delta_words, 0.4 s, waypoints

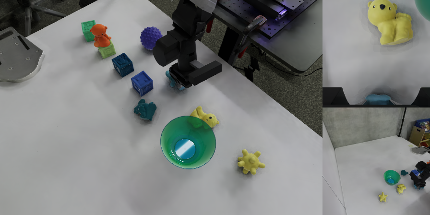R 71 604 397, 18 93 -33, -86 -1 -51, 35. Camera 627, -1 89 45, 100 1 0

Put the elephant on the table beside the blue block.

R right 1 down 2 tipaway 1 close 6
